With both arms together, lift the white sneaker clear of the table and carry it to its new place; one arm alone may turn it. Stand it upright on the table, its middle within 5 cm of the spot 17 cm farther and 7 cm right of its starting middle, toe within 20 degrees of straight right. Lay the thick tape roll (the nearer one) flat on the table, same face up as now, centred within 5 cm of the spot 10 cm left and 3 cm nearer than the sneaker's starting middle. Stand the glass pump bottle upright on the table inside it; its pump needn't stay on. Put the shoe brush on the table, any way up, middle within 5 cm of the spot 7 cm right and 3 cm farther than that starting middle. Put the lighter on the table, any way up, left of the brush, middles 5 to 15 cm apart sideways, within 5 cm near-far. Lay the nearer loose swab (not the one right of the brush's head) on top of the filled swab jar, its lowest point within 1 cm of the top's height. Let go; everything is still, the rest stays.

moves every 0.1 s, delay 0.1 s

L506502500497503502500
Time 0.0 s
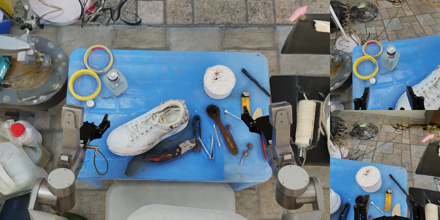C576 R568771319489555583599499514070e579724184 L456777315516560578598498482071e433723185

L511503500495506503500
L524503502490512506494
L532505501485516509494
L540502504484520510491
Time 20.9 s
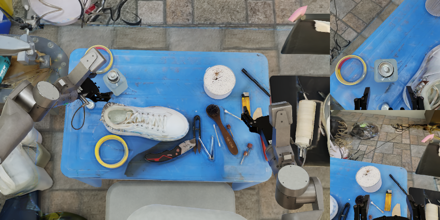C576 R568771319489555583599499514070e579724184 L459794341545581538565500424069e396701252

hold
hold
hold
L505508504
L509516507500499500500
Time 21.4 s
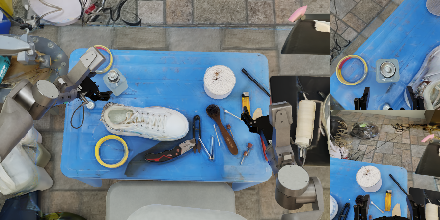C576 R568771319489555583599499514070e579724184 L459795342545581538565500424070e397702253

L516525511
L517532514
L515527512
L510519509
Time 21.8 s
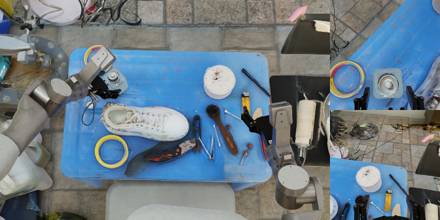C576 R568771319489555583599499514070e579724184 L465805346545581538565500424070e404708258

L504509506500499500460
L501503502500499500460
L499500500500499500460
L499500500500499500460
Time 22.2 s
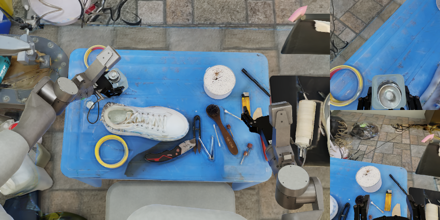C576 R568771319489555583599499514070e579724184 L467808348544581538566500424056e408710260

L500500500500500500460
L500500500500500500460
L500495500
L500490500
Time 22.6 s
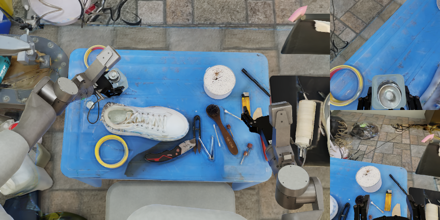C576 R568771319489555583599499514070e579724184 L467808348544581538566500425056e408710260

L500480501
L501472503
L501473505
L502479504
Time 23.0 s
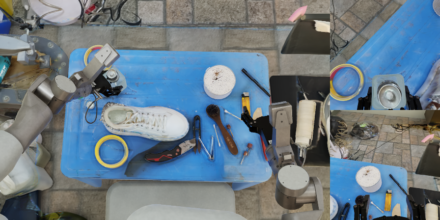C576 R568771319489555583599499514070e579724184 L466802347544582537566499425056e405708259

L501488503
L501494503
L501496503
L501497503
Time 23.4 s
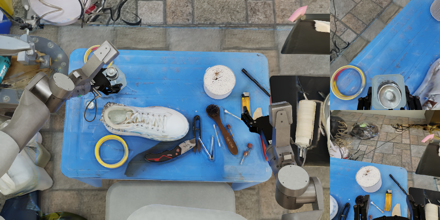C576 R568771319489555583599499514070e579724184 L466799348544581538566499425056e403706258

L501497503
L501497503
L501497503
L501498502
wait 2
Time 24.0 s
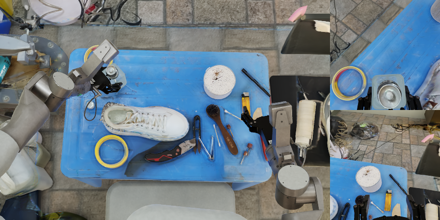C576 R568771319489555583599499514070e579724184 L466798348544581538566500425056e403706258

hold
L493500496
L486500492
L469502479
L459502470
L451504456
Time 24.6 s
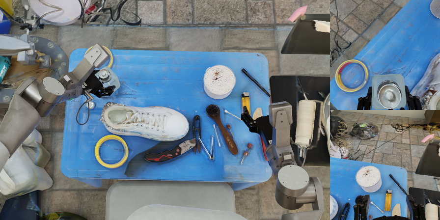C576 R568771319489555583599499514070e579724184 L459797344545580539566500425056e398703253

L452503447
L470504437
L487504433
L518505431498500500490e487485469
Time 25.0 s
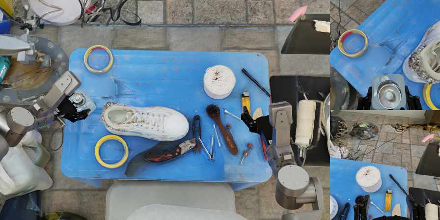C576 R568771319489555583599499514070e579724184 L444797325544580540566501425056e387694240

L533505434e493493475
L546502444
L545502454
L535502468
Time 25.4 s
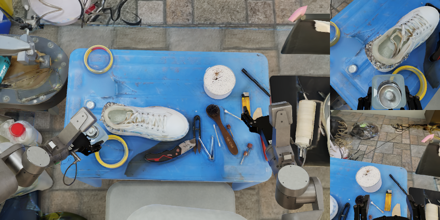C576 R568771319489555583599499514070e579724184 L456798303543581540567501426056e384691232

L526502476
L510502488
L505502493
L501502497
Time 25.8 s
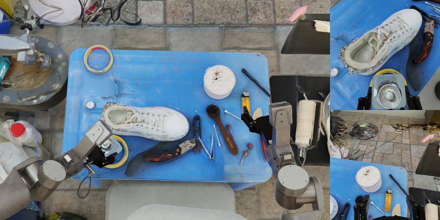C576 R568771319489555583599499514070e579724184 L464798296544581539567500426056e385693231

L500502497
L500502497
L500502497
L500502498
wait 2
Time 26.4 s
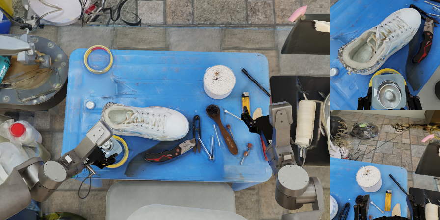C576 R568771319489555583599499514070e579724184 L464798295544581539566500425056e386694231

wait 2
L500506500
L500511500
L501516499
L501519500
L501517500
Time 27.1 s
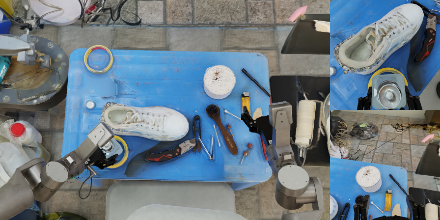C576 R568771319489555583599499514070e579724184 L464803296543581539566500425056e387696231

L500513500
L501508500
L501505500
L501501500500500499515
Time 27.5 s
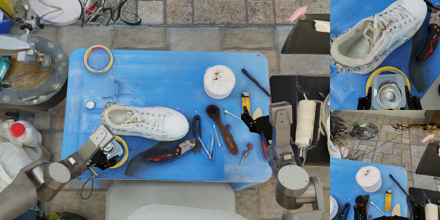C576 R568771319489555583599499514070e579724184 L464808296543581539566500425056e388700232

L500501499500500500515
L499501499500500500513
hold
hold
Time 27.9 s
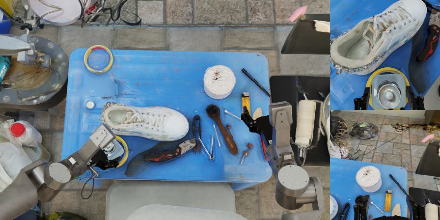C576 R568771319489555583599499514070e579724184 L464808296544581539566500425069e388700232

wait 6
R493501499500497499500 L498494498
R486503499499495499500 L496489497
R470506497499488498500 L494481495
R459509497498483497500 L492475494
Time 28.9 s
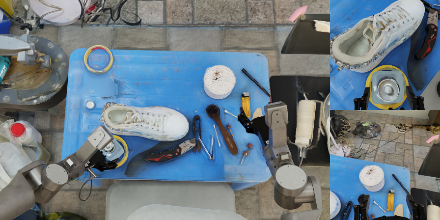C576 R564771319485556582598498520070e581724185 L463806294544581538566500425069e387697231

R446512495498478496491 L492466494
R438513495498475495491 L493461494
R434514494497474495488 L496463500500497500500
R435513495498474495493 L497468505498495500500
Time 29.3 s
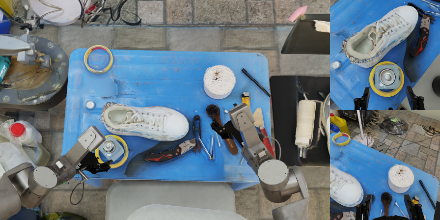C576 R541777316464560571587494549061e588726192 L460793292543581539567499426069e383687229

R435512496498473495491 L500477516496488500500
R435513496498473495494 L499483526495482501500
R435511498499474495491 L503490530494480501500
R435512497498474495494 L503494532493480501500
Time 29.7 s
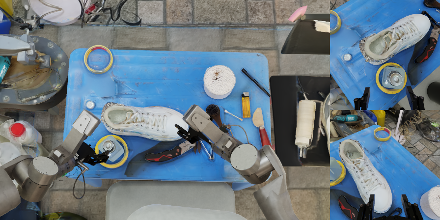C576 R515782313444566551562492578050e591731210 L458786297534585539581495442070e382685230

R435511498498474495491 L503500533493479500494
R436511499499474495494 L502503534494479500494
R443509499499477495493 L502507529494481500484e522539510
R451508500499480496500 L502508527495483501487e523536509
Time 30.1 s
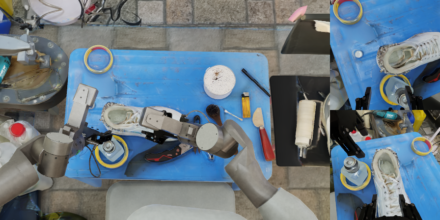C576 R489788310435571526529492595040e585734231 L458787308521590538595491469062e388698234

R465505501500486497500 L501508518496488500486
R478503502500492498500 L502505512498493499493
R490501501500496499500 L500501507499496500500
R497501501 L501499504
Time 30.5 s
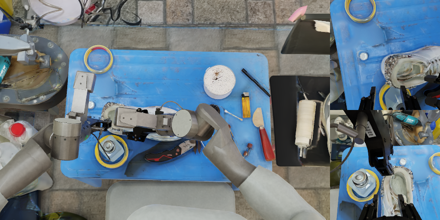C576 R477790310434574514512492599037e578733243 L458791314515592535598490484047e394706237

L501498503
L500498502
L501498502
L501498502
hold
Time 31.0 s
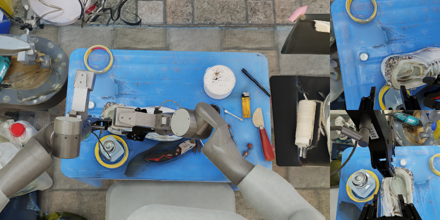C576 R476790310434574513511492599037e577733244 L458790314515592535598490485047e394707238

hold
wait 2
R497508500 L502508503
R494515501 L503516506
R491526502 L505526508
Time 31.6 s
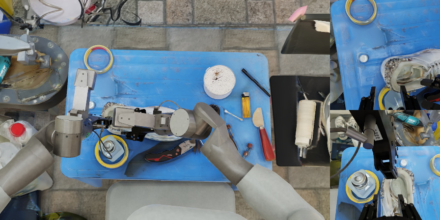C576 R475792310434574513511492599037e576733245 L459792316515592536598490485047e396708238

R488532503 L506532511
R490528501 L506527509
R493520501 L503520506
R497509502500500500463 L501510503500500500460
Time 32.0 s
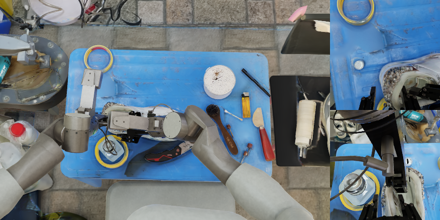C576 R471803311434574513511492599037e570733246 L461802319515592536598490485047e400713241

R499503501500500500463e501498505 L500504500500500500460
R500500501500500500477 L500501500500500500466
R502500504501500499488 L501501499500500500482
R503499504501501500489 L501501499500500500484
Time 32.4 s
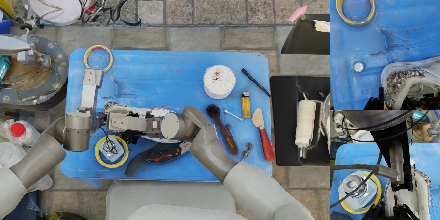C576 R470804310434574512510493599011e569732247 L461804320515592536598490485017e401714242

R502499503500501500490 L501501499500500500484
R502499503500501500491 L500501499500500500485
R501499503
R501495503 L500496499
R501490502 L499492499
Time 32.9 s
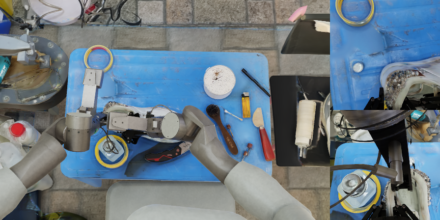C576 R471804310434574512510493599010e570732247 L461803320515592536598490486016e401714242

R500482502 L499484499
R500476502 L499478499
R500479503 L499481499
R500484503 L499486499
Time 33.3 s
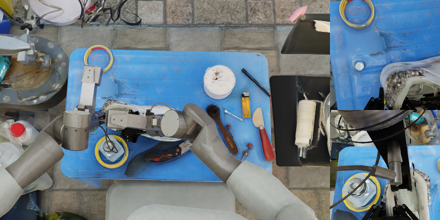C576 R471798310434574512510493599010e572732247 L461797320515592536598490486016e400712241

R500491502 L499493499
R500496502e505498504 L499498499e501503497
R501498502e504498504 Le502503497
R501499502
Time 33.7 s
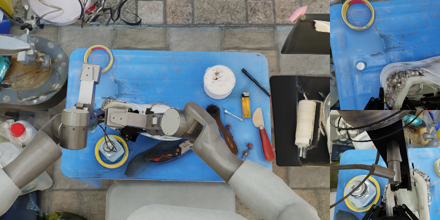C576 R471795310434574512511493599010e573732248 L461794320515592536598490485015e399712241

R501499502
R500499502
R500499502
R501499502
R502499506502499500491 L501501502
R503499510 L502501506501498501490
R507500518503496500491 L504500514502496501490
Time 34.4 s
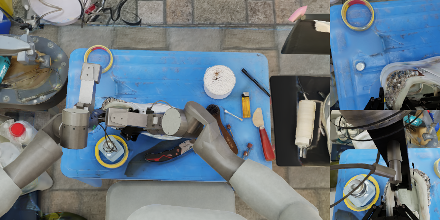C576 R471795311434574512510492599010e573731249 L461794321514592537599490486015e400713241

R509500525504494500491 L506500520503495500490
R513499534506493500491 L509500528505493500490
R515500539506493500491 L511500532505492500490
R516500541506493499491 L513500534505491500490
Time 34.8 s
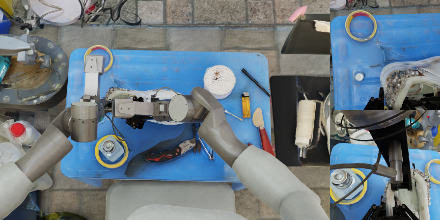C576 R475796321432573511501486599010e573728256 L464794330511590543599491493015e406717244

R516500543506492499491 L513500535506491500490
R516501541506492500491 L513501533506492500490
R515501538506493500491 L512502531505493500490
R512505528504496499491 L510506522503494500490
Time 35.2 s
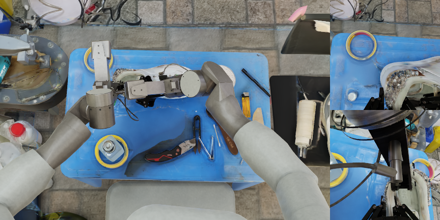C576 R481796336431571509490478597010e570722267 L469794344505586551600491504015e416722250

R508509521503497499491 L507510515502496500490e520508505
R504514511 L503516506e514507500
R502517505 L501519501
R501515501 L500517498
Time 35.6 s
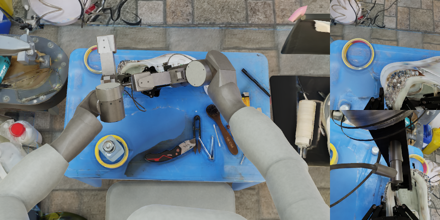C576 R483800343430571508485475596010e563716273 L472798350503584554599491508015e422724253

R501511501 L501513498
R501505502500501499535 L501507498
R501502502500500499535 L500503498
R501500501500500500528
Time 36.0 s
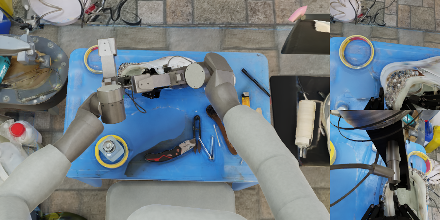C576 R484804343431572509486475596026e558714275 L472802349503584554599491509015e424725253

R500502497499500500508
R500502497
R500502497
R500502497
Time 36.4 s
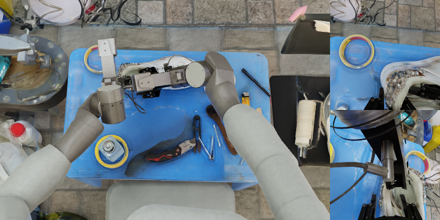C576 R484803344431571509487475596044e558714275 L472802349503584554599491509015e424725253

R500501498
R500501498
hold
hold
hold
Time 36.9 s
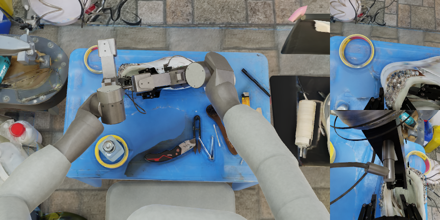C576 R484804343431572509486475596044e559714275 L472802349503584553599491509015e424725253

hold
R503492500
R506484499
R511470500
R513459500
R518467496501504501500 L500501502498500499490
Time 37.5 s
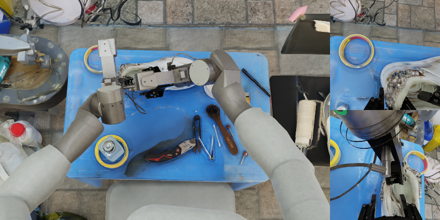C576 R487796342431572508486477596044e569718271 L472802349503584553599491509015e424725253

R522481490499508500500 L500502504495500499490
R534499479495515498500 L499501508492499499490
R541506474494521498500 L498501510490499499490
R548513466493525497500 L498501510491500499490
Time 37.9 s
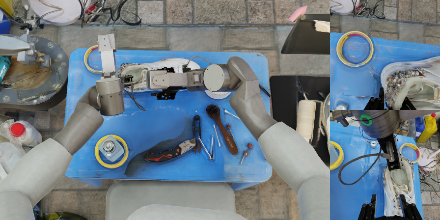C576 R499790338435574517503480598044e585723260 L472803350504589545599491509015e426724256

R551515463492526497500 L498500509493499499490
R552514462491527497500 L498499506497499499530
R553514463491527497500 L498499504500499500530
R552514463492527497500 L498499502501500500524
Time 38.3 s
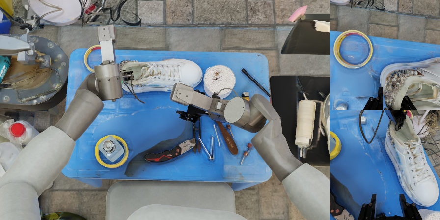C576 R520796325448580531539490591044e598728238 L472804352505592538599490510029e429723261

R553515462491528497500 L498500502500500500506
R552515462491528497495 L497493498
R552515463491528497495 L496486495
R545513467492524498495 L496472489
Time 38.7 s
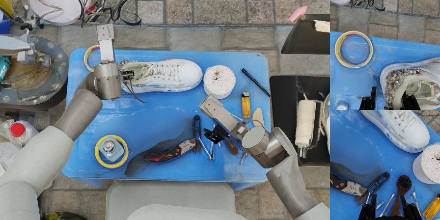C576 R542802311467586538572497569041e600728217 L472802351506592538599490510044e427722260

R539511471493521498500 L495464484501500501500
R528507481496515498500 L484464479505505502500
R517505487497510499500 L473469474507509502500
R508501494499505500500 L460477470509511504500e450486457
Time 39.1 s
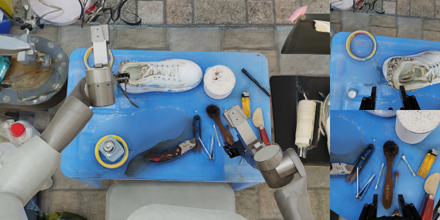C576 R555806301479590537587500549038e597727203 L468788345506591541599491506044e418721253

R503500499 L457479470511512505500e448477454
R500499502 L459484469509511504500
R500499502 L461485471508511504500
R501499502 L471489479506508504500
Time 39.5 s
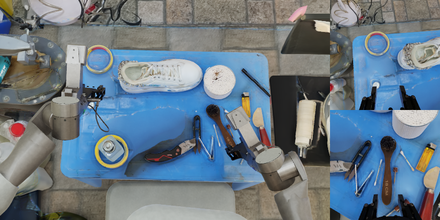C576 R556806300480591537588500547038e596727201 L452780334510584553599496488044e399712238

R501499502 L479493485504505503500
L491497493502502501500
L495499498
hold
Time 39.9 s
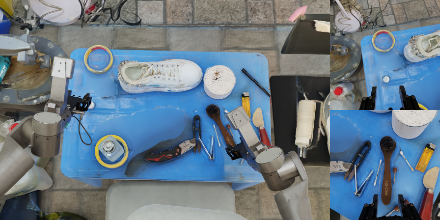C576 R557806300480591538589500547038e596727202 L445778329511582556598500482044e390703232

hold
R499508502
R498516504
R497528504
R497534506499501500500
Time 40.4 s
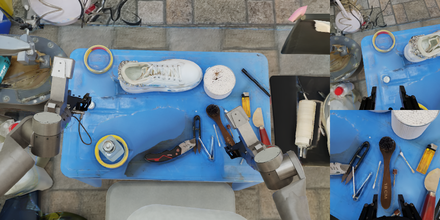C576 R556810302480590538589500546038e594728203 L445777329510582556598500482044e390703232

R497530504
R497522503
R498511502500500499463
R500504500500500499463
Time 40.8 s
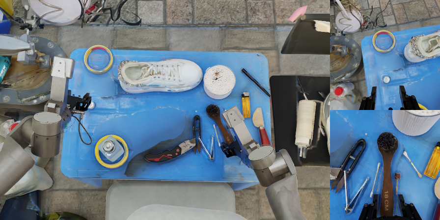C576 R555820304481590538589500545031e591731207 L445777329510582556598500482044e390703232

R499501499500500500476
R500501499500500500477
R500501499500499500476
R500492498
R500483498
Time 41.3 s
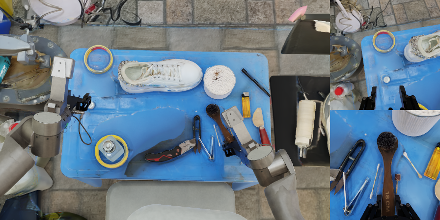C576 R555820304481590538589500545025e591731207 L445777329510582556598500482044e390703232

R499477500
R500477501
R500486500
R500494500
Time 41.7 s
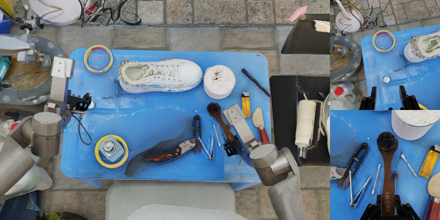C576 R555812304481590538589499546025e592730205 L445777329510582556598500482044e390703232

hold
hold
hold
R493500502499499500490
R487500504499497500490
